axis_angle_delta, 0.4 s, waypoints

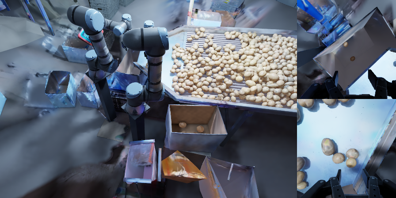R 397 11 111, 0 0 -100, -94 -35 0, 53. L 369 241 81, 1 1 -100, 99 -14 0, 71. Camera -490 -894 1203, 41 43 -80, 72 -70 0

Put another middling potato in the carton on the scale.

right position: -1.1 1.0 -5.5; rotation: 0.00 0.00 1.00 17.3
left position: 0.0 0.0 -0.1; gripper: 7.0
